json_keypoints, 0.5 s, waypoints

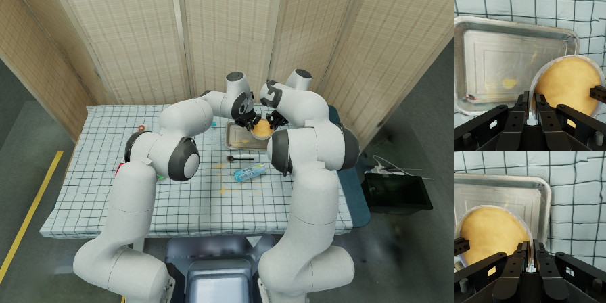R 661 -269 112, -2 19 -98, 1 -98 -19, 7. L 658 -156 111, 0 -26 -96, 3 -96 26, 7. Camera -110 -26 1099, 54 -1 -84, -1 -100 1
{"right": {"points": [663.5, -292.2, 229.8, 661.0, -256.3, 114.5, 661.3, -282.5, 109.5]}, "left": {"points": [658.0, -124.3, 226.6, 658.1, -169.1, 114.4, 657.4, -142.9, 107.2]}}

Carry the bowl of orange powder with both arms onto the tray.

{"right": {"points": [674.6, -298.0, 179.0, 673.1, -261.5, 64.2, 673.8, -281.1, 59.8]}, "left": {"points": [669.5, -129.9, 178.9, 670.9, -166.7, 64.3, 670.3, -147.2, 59.8]}}
